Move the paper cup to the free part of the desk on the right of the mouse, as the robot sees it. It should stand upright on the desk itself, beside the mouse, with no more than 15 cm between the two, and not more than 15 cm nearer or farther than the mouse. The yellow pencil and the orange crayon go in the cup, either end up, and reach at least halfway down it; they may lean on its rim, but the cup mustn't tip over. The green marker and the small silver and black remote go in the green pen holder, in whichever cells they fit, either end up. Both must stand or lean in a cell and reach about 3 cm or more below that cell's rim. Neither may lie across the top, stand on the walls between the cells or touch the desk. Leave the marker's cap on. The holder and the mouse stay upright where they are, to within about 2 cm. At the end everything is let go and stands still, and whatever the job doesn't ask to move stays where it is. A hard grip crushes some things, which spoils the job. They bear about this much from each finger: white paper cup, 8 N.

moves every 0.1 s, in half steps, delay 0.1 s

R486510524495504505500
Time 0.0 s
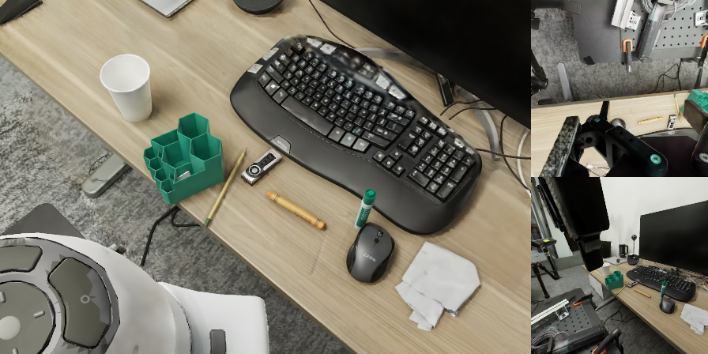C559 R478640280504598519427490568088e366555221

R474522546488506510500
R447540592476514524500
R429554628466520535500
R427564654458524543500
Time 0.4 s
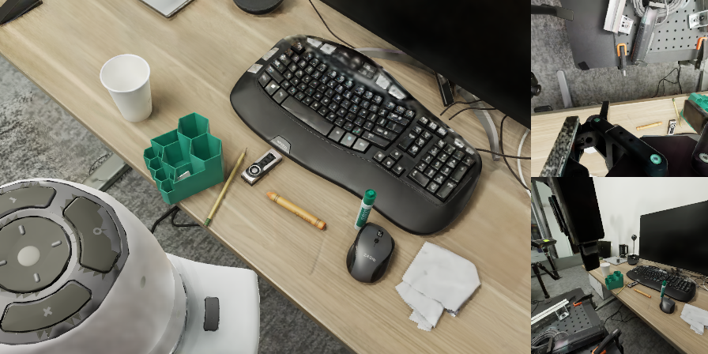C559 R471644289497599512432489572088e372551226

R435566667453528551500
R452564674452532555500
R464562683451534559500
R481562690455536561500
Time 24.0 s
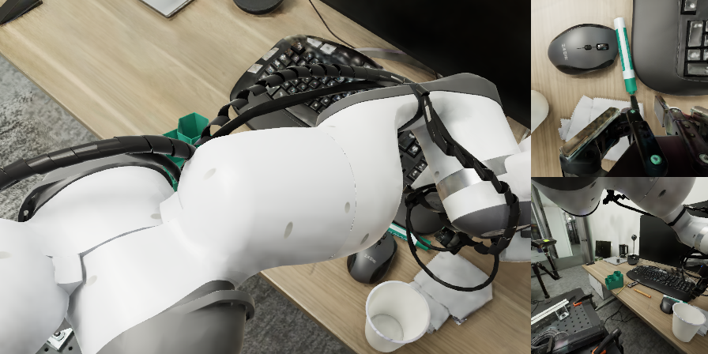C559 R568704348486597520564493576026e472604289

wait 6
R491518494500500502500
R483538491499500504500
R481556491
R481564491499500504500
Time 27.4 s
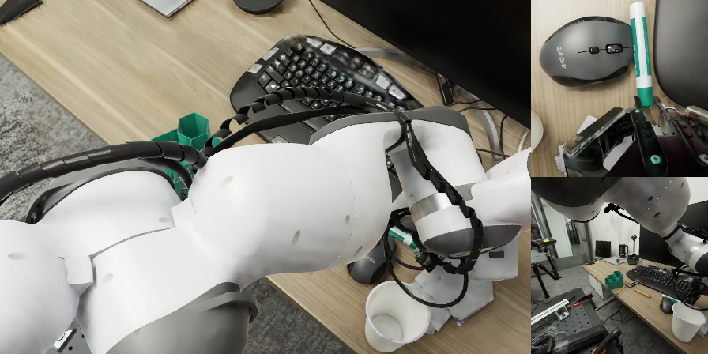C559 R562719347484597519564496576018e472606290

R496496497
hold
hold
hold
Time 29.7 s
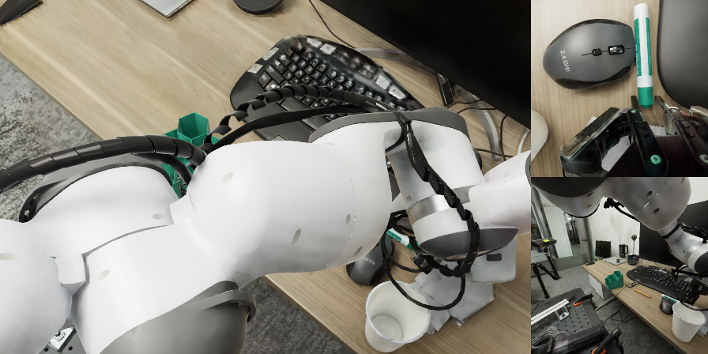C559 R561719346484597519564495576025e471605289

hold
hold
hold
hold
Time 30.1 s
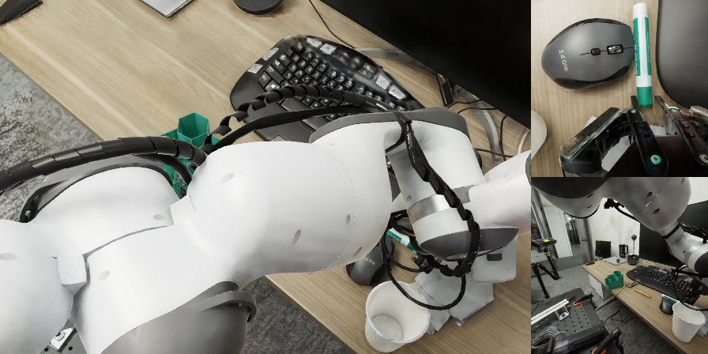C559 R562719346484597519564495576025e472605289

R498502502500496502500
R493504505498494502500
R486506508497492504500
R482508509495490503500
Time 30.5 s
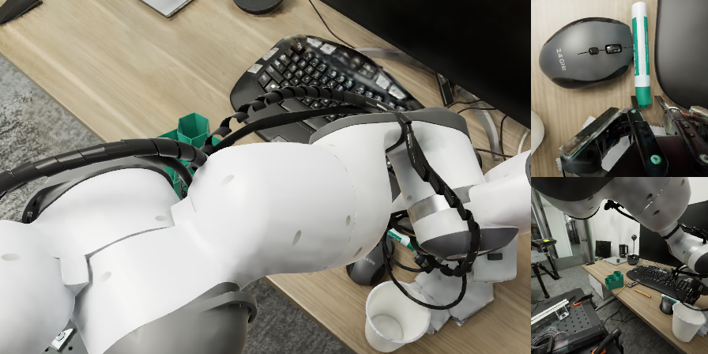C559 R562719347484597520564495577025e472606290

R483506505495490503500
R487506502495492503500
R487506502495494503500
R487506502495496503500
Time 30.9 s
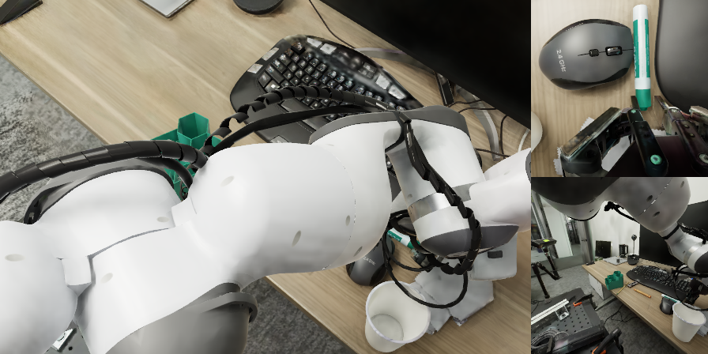C559 R561719347483597519562495578025e472606290

R487506502495496503475
R487506502495496503475
R487506502496496501478
R492506499496498501482
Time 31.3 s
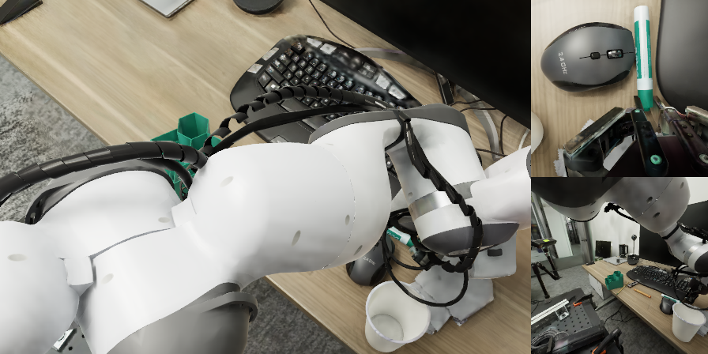C559 R560719348482597518561496579018e472607290

R496506497498500500482
R496506497498500500482
R496506497
R496506497
R496506497
R496506497
R496506497
R496506497
R496506497
R496506497
R496506497
R496506497
R496506497
R496506497
R496506497
R496506497
R496506497
R496506497
R496506497
R496486497
R496466497
R496414497495500495490
R496364497490498490490
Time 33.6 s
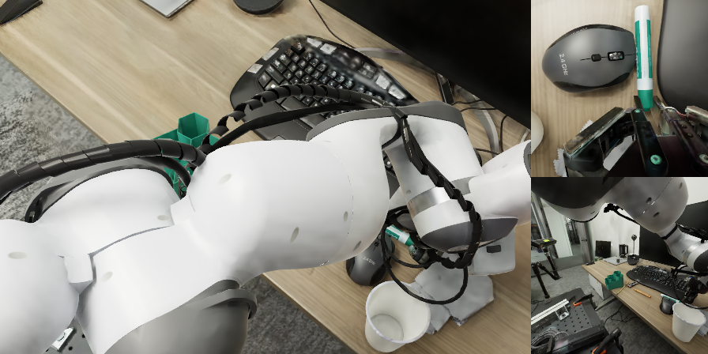C559 R560719348482597517559497580018e470604291

R481314503482496477490
R463282504474494465490
R423286511467490456490
R388304515464490447490
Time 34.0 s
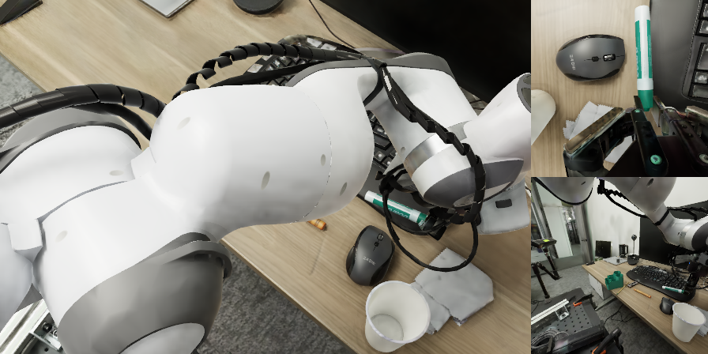C559 R561695352497600505554498584018e462590295

R350346523464488441490
R325382525464488437490
R306418527467486435490
R302440529471486434490
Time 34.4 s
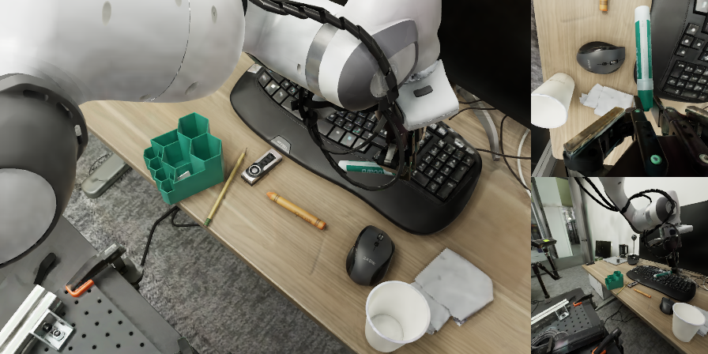C559 R542676362530594482546502589018e439569301

R303452533475484435490
R311456536479484435490
R319456538483484436490
R327454537482486438490e369480506
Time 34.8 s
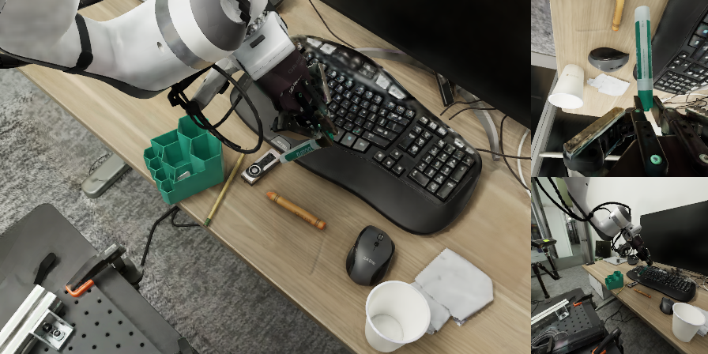C559 R513671372564572473536503593018e416561306

R333454540484488440490e378494511
R336454545486490443490
R363472543490492452490
R390490538493494460490
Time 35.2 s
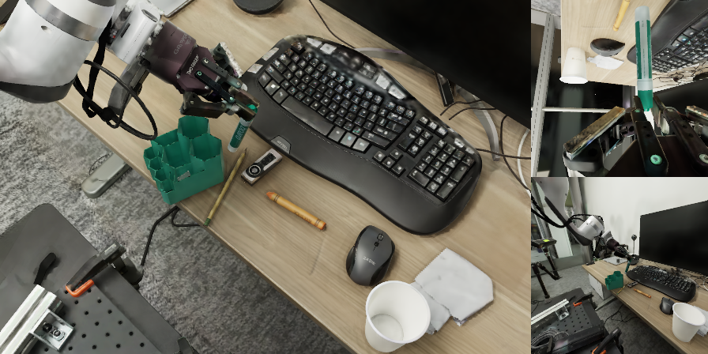C559 R486666380584547473529502596018e398561309

R443496523496498475490
R484496511498500487490
R510492504
R519486497
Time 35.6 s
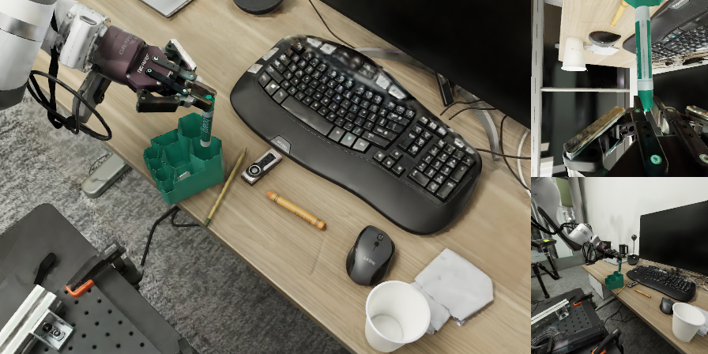C559 R477667383589537474527502596018e390565312

R515486496
R511488496
R507490495
R503492494
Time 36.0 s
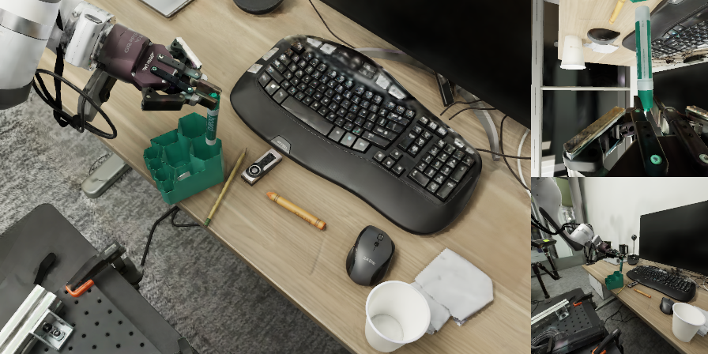C559 R479666383589537474528501596018e391565313

R497494495
R494496497
R495498495
R495502495
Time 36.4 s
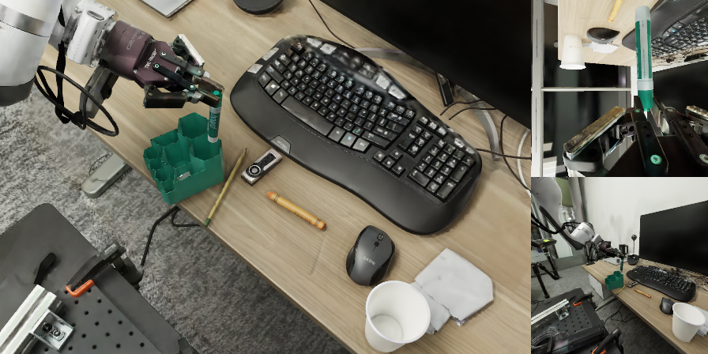C559 R479665384589537474528500596018e391565312

R495504493
R495504495
R497504495
hold
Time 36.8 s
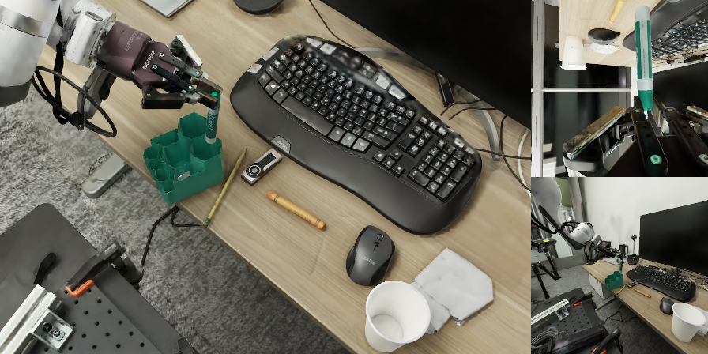C559 R479666383589538474528501596018e391564312

hold
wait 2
R499522504
R495544507
R490570508
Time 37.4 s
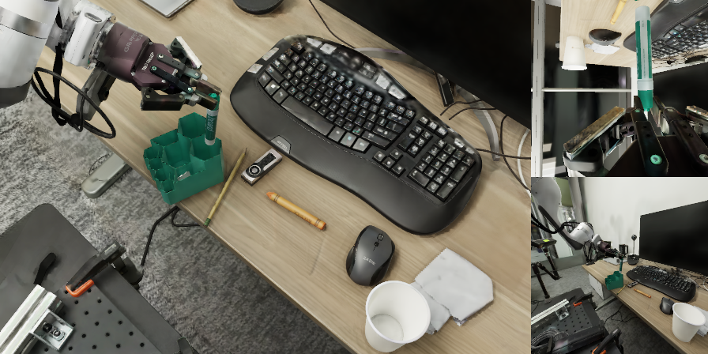C559 R478667382589538474528501596018e391565313

R490590510
R490604510
R492610513
R491608515
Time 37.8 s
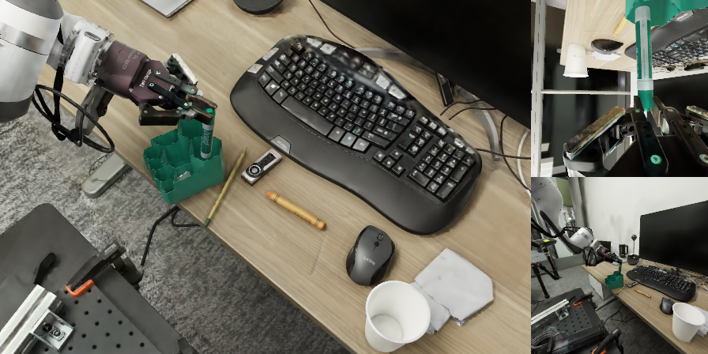C559 R476677381589538474527503596018e390569316

R493604517506504499490
R497582518506504499490
R499562516506504499490
R502542514506504499514
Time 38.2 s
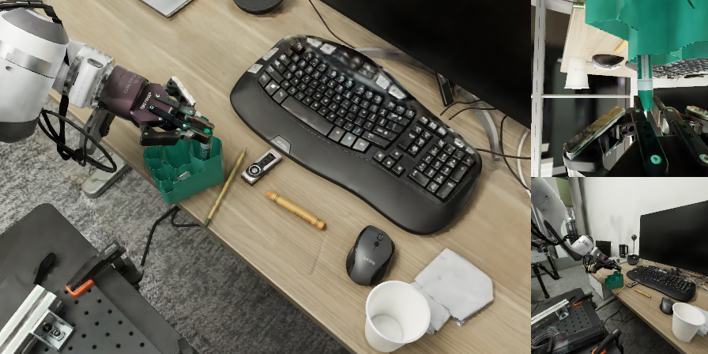C559 R474688381589537474527503596018e389575320

R502532513506504501513
R502526513506504501513
R502524513506504501506
R502524513506504501500
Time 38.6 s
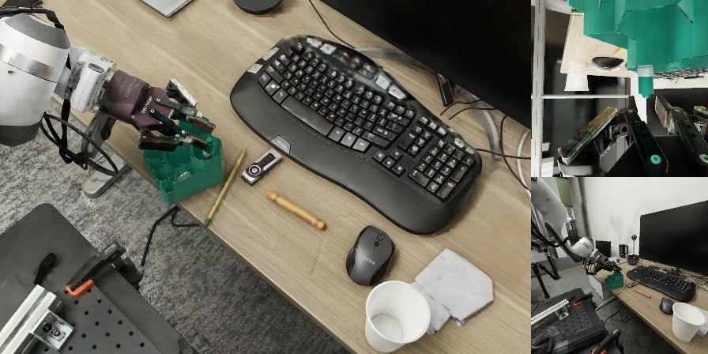C559 R474688382589537474527502596030e389577321

R502524511506504501500
R502524511
R504522511
R505516509
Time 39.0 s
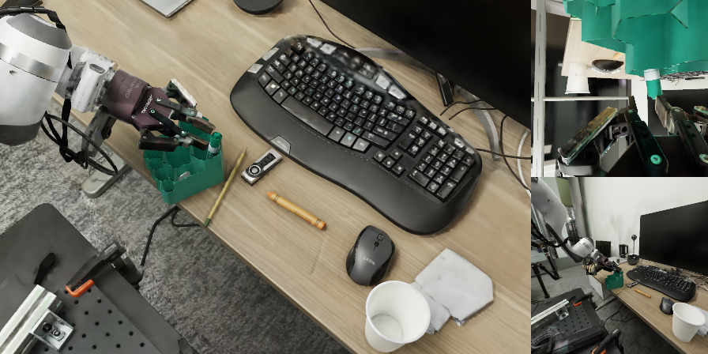C559 R474690382589538473528501596030e389578322

R505510505
R504502503
R502496500
R500492500
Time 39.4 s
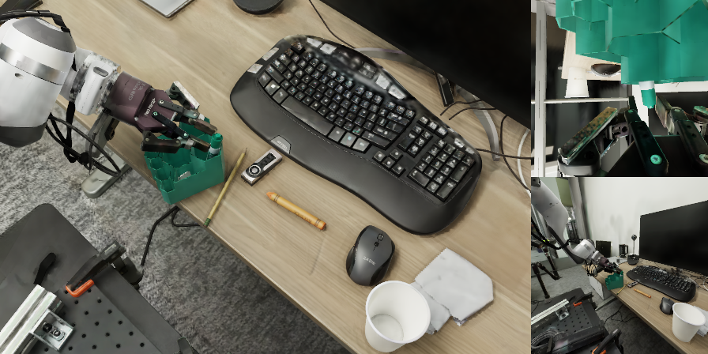C559 R475692383589538473529500596030e389580323

R500492498
R498494498
R496494497
R494496497
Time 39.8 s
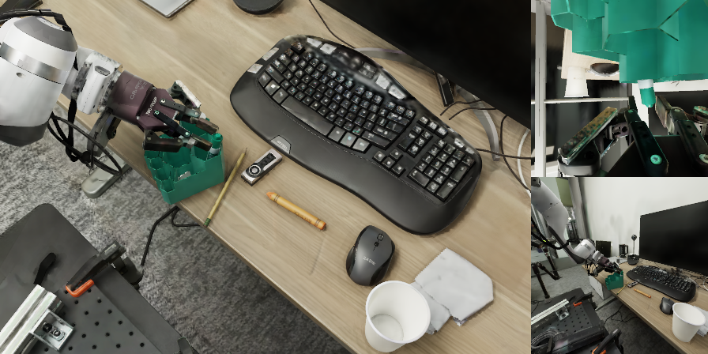C559 R475692383589537473529500596030e389580323

R494496497
R494496497
R497496495
R499496496
R499496494
R488478498
R475462502
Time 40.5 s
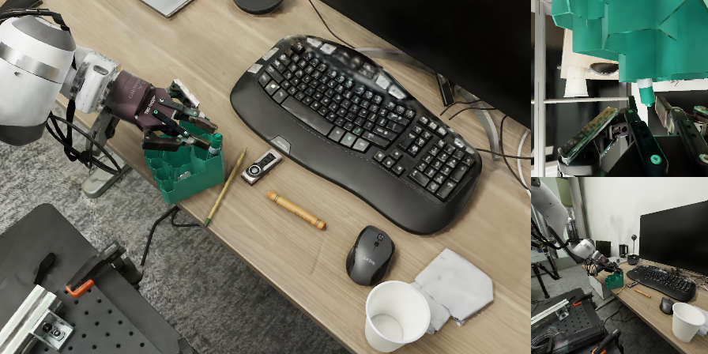C559 R475692384589537474529500596030e388579323

R485448514500496510500
R500438522501492518500
R521458520505484541500
R538482517509476563500
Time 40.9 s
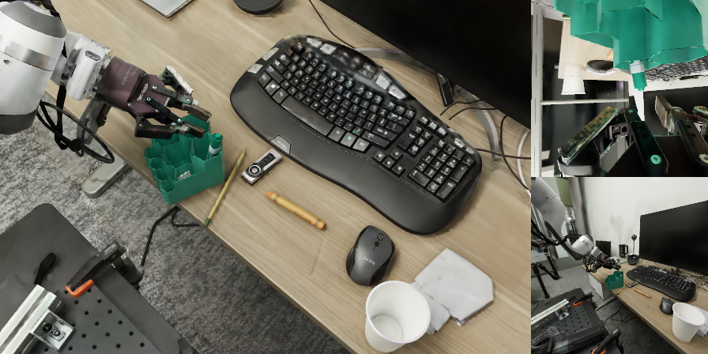C559 R473685388587544478525500597030e391573319

R546504506511470579500
R549510498510468585500
R541512495507464587500
R531512499504460584500
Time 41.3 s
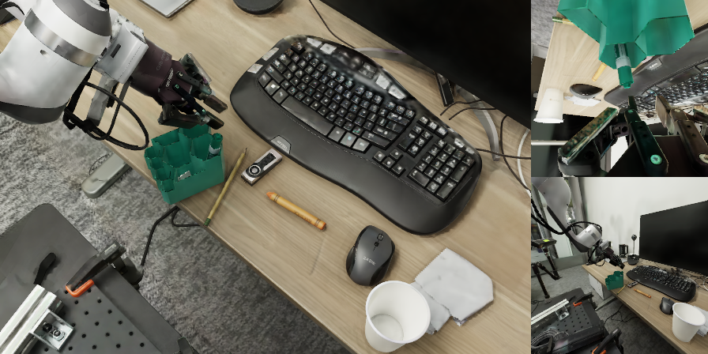C559 R481687390565576493510501599030e404563310

R522514504501460577500
R513512506499468555500
R512516510496464556500
R514524515492460556500
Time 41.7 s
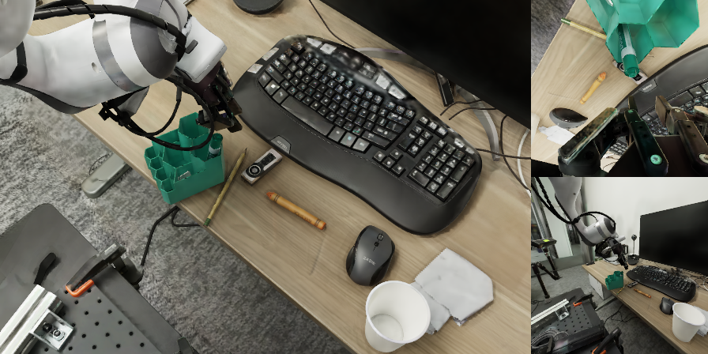C559 R485687389536593501493501600030e419559303

R513522518494466548500
R531524518489462553500
R541534519482454556500
R546544526479444563500
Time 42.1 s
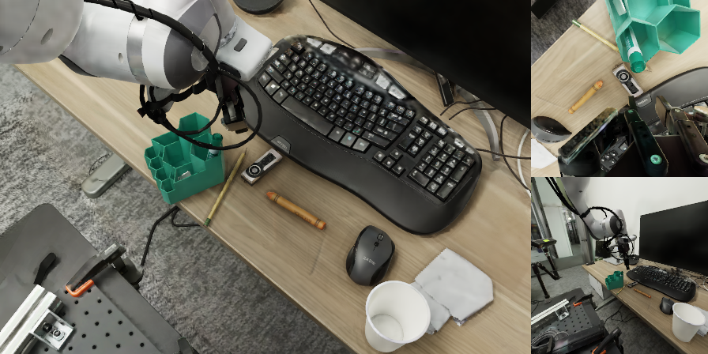C559 R487688388511599501474502597030e430562301

R561556533475436561522
R570568539476430557522
R566586540480432543519
R560600539486436532510
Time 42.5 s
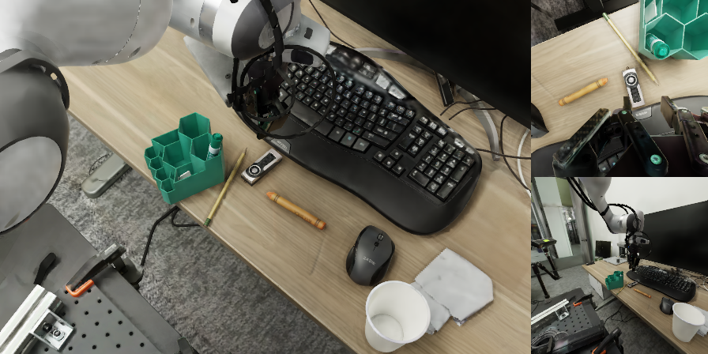C559 R495692389487598487443503582051e442575305

R543584532493456519500
R531560522494474511500
R522534512495488505500
R517514505495496503500
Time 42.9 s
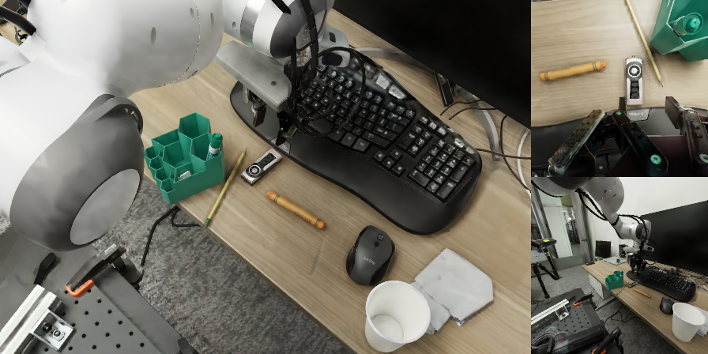C559 R498702393483597482429500570052e448589311

R514508498
R513510496
R513512496
R510512500
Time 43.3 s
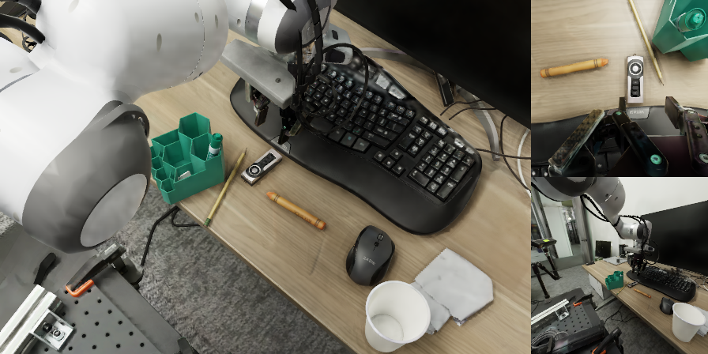C559 R499702393482596480428501569052e449592312

R508508501
R504502501
hold
R498494500
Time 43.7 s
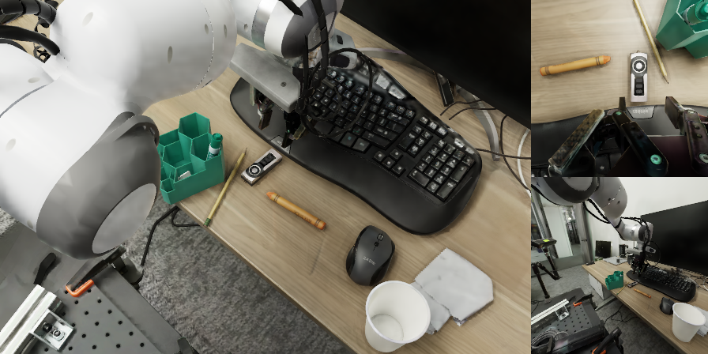C559 R500703393482596481428500570052e450594312

R496494499
R496496497
R497496495
R499498496
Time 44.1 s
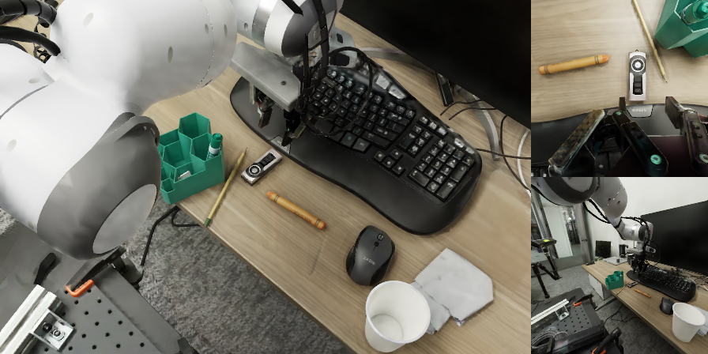C559 R500703393482596481428500569052e450595313

R499498496
R499498496
R499498496
R497528493
R495558491
R494582489
R495602493
R499590496
R502570498
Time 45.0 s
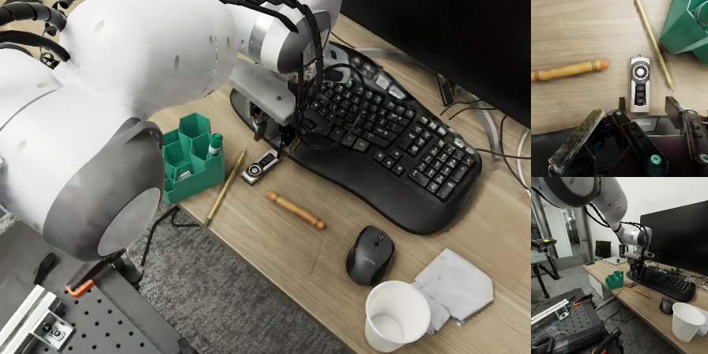C559 R497714391481596479428501569052e451597313

R508546503
R509530506
R511518508
R511516508
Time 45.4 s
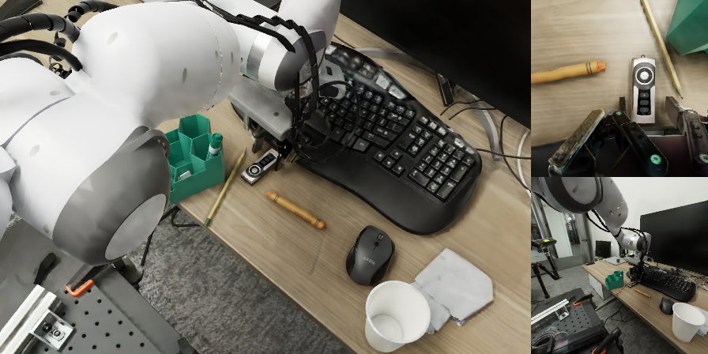C559 R497718390481596479428500569052e451600314

R511514508
R511514506
R511514506505500497460
R511514506505500497460
R507514505502500498460
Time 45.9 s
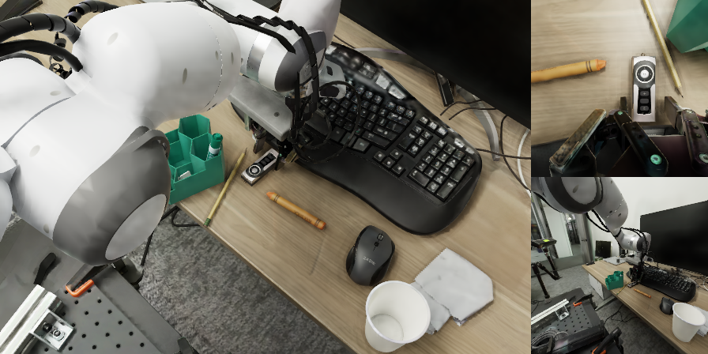C559 R498718391481596480428500569040e451600314

R504512503500500498460
R502508502500500500469
R502506502500500500472
R502506502500500500472
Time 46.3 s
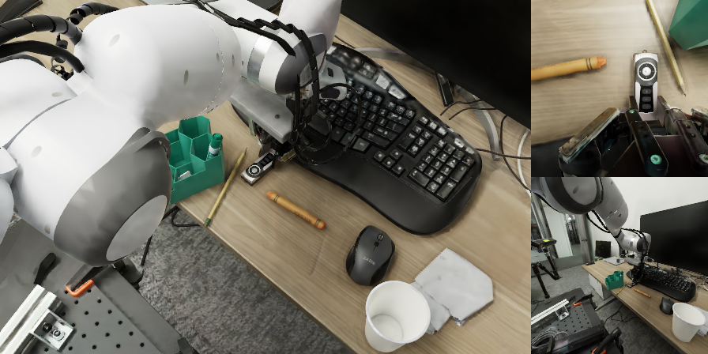C559 R498719391482596480428500569028e451600314

R502506502500500500472
R502506502
R502506502
R502506502
R502506502
R502484502
R500464500
R500412500500510498490
R498360500500522498490
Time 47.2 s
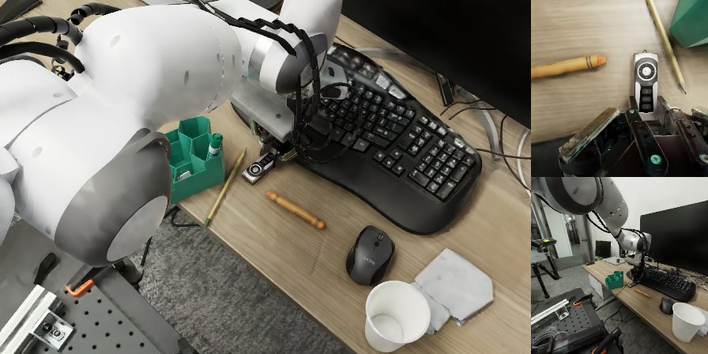C559 R499718391482597481428500569028e451598313

R494308497505546493490
R490272496510564488490
R480268486516576478490
R466284474518580469490
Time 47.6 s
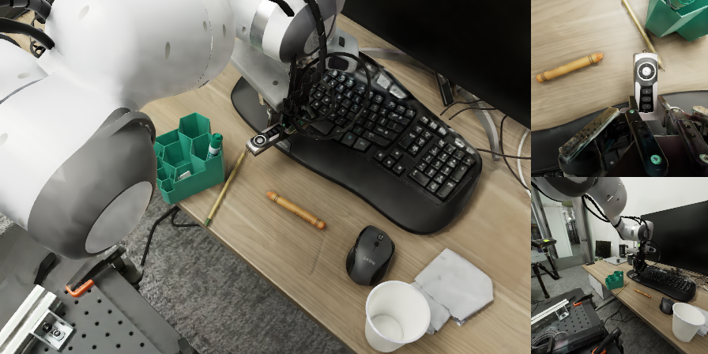C559 R503694396486599490447501585028e447586309

R445316466517580458490
R428342459515578450490
R408370460508572441490
R393390459505568434490
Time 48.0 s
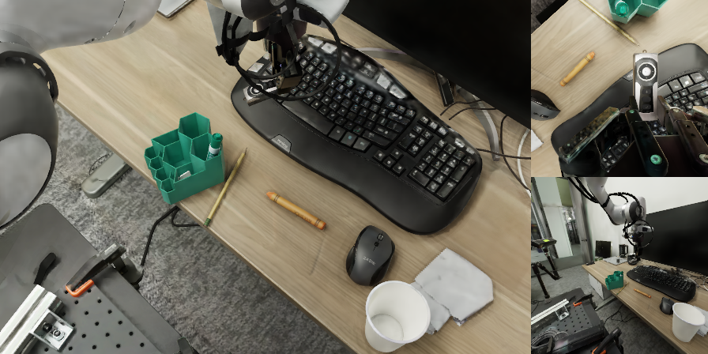C559 R500670398510600500483501599028e435566302

R383420463502562429490
R378442467500560427490
R383470472497556424490
R391488471491554423490
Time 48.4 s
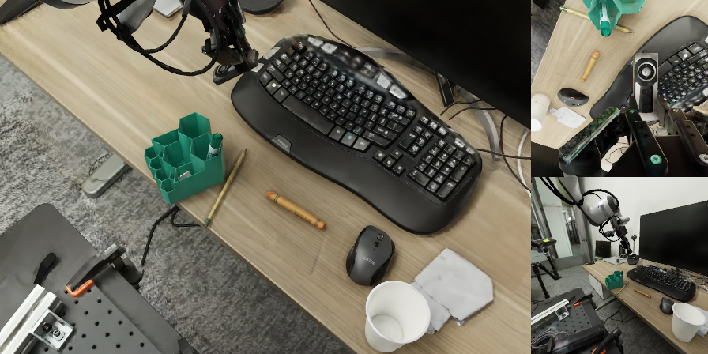C559 R484662398545589492513503599028e418557301

R407510472483552422490
R423528478479550419490
R452554486475548421490
R475574494471546420490
